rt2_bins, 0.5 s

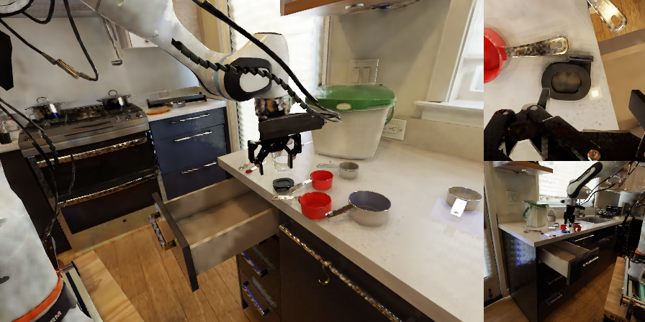R 567 -117 64, 8 2 -100, -82 56 -6, 82. Camera 80 -479 372, 64 65 -41, 69 -72 -8

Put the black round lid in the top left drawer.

0 136 120 130 133 131 126 19
